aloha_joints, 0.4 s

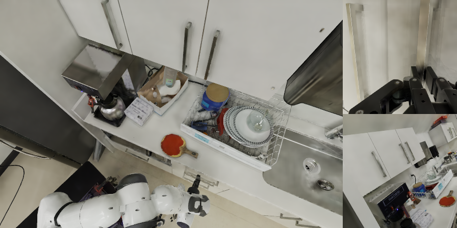R joints -34 63 -6 -99 116 129 -70, 577 -311 -114, 80 23 -56, 54 14 83, 17. Camera 338 -293 1185, 34 29 -89, 64 -77 -1
[-0.597, 1.093, -0.109, -1.727, 2.020, 2.248, -1.216, 0.19]

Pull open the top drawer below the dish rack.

[-0.679, 1.038, -0.175, -1.882, 1.967, 2.131, -1.300, 0.00]
